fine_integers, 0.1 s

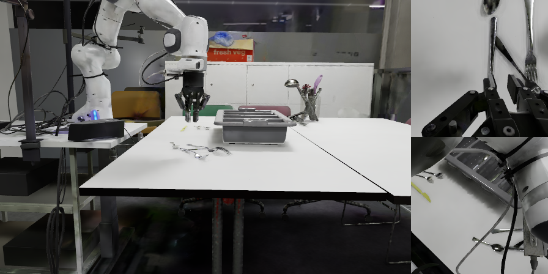R 490 -380 129, -5 1 -100, 83 55 -4, 22. Camera 607 -1456 266, -6 98 -18, 100 6 0
48995,-38032,12907,-14651,-27255,293,2237

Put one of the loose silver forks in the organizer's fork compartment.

49062,-38748,12595,-15281,-27360,-6,2201
